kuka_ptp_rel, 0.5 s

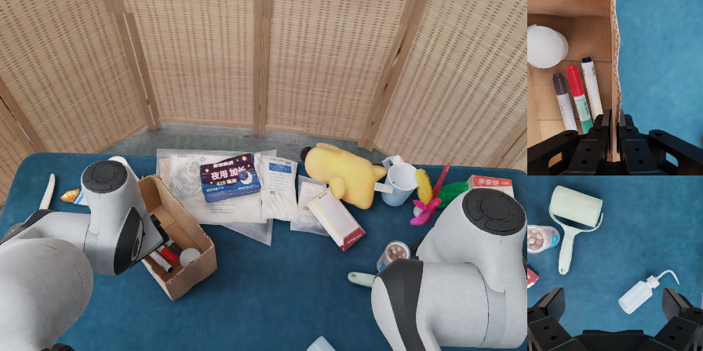R joints 1 -40 1 -154 -1 112 45, 327 -243 309, -2 -3 -100, -100 -4 2, 85. L joints 3 -3 3 -150 6 148 91, 435 304 138, 1 6 -100, -71 71 3, 4. Camera 77 20 1126, 50 2 -87, 8 -100 2

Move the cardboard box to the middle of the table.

L: PTP_REL {A1 -0.01, A2 -5.64, A3 1.56, A4 -0.40, A5 -5.25, A6 -6.49, A7 5.43}
L: GRIP(0.0)
